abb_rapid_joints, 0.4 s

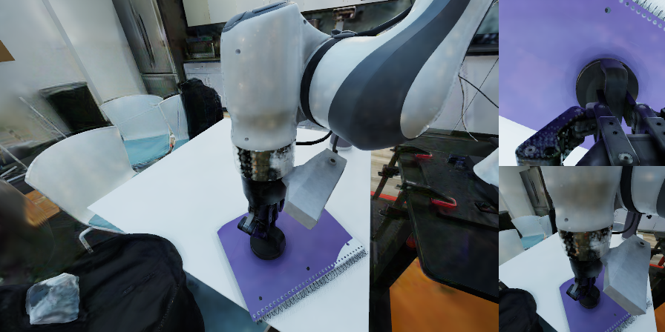R joints 16 35 18 -117 -21 149 58, 478 342 71, -2 0 -100, 17 98 -1, 20. Camera 392 548 400, 39 -71 -59, -90 -43 -7
MoveAbsJ [15.8,35.4,18.5,-116.6,-21.3,148.8,58.3], vmax, fine, tool0;
g_MoveTo 20.4;

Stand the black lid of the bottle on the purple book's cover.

MoveAbsJ [16.2,36.2,18.0,-116.9,-22.6,150.8,58.5], vmax, fine, tool0;
g_MoveTo 48.5;
